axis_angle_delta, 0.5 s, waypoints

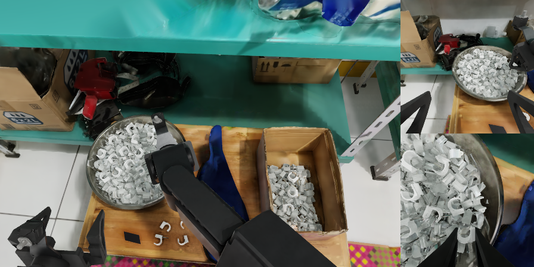R 593 86 65, 37 15 -92, 39 -92 0, 21. L 437 238 165, 93 2 -38, 2 -100 -1, 99. Camera 340 -21 711, 46 6 -89, 8 -100 -3

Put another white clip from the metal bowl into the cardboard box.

right position: -2.8 -15.3 8.7; rotation: -0.39 0.43 -0.81 18.9; gripper: 0.5
left position: 0.0 0.0 0.0
